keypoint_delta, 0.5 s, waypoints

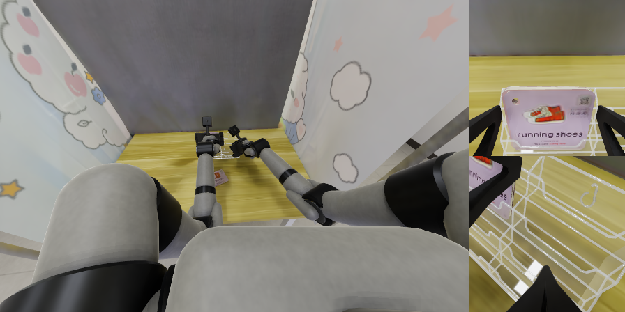R -14 544 585, -53 61 60, 75 0 66, 0. L -123 490 615, -4 45 89, 100 -1 5, 89. Base. Camera 588, 0 72 70, 100 0 0

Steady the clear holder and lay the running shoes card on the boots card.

R500500499501504499502504498 L501499500490501500509501501 B500500500
